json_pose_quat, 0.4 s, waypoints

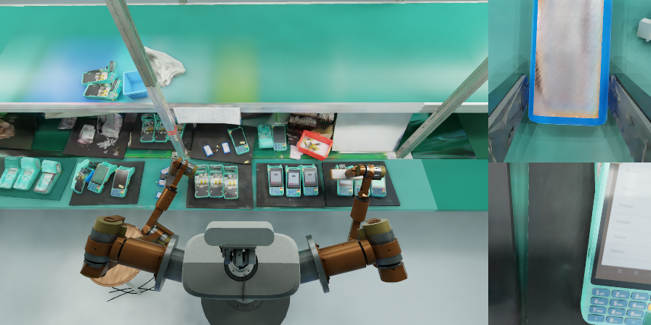R 428 -465 96, 32 -2 -95, 0 -100 2, 84. L 426 407 10, 3 40 -92, 100 -9 -1, 36. Camera -137 -21 1327, 46 2 -89, 1 -100 -1
{"right": {"position": [0.428, -0.465, 0.096], "rotation": [0.008, 0.987, 0.003, 0.163], "gripper": 0.084}, "left": {"position": [0.426, 0.407, 0.010], "rotation": [0.142, -0.722, -0.661, -0.148], "gripper": 0.036}}

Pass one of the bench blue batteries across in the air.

{"right": {"position": [0.430, -0.465, 0.098]}, "left": {"position": [0.426, 0.407, 0.024], "gripper": 0.027}}
